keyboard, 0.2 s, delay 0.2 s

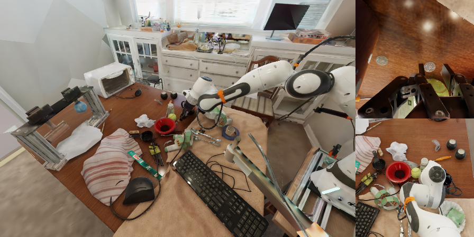R 26 645 710, -41 91 4, -11 -1 -99, 32. Camera 677, 0 68 74, 100 0 0

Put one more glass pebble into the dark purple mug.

> a3 f5
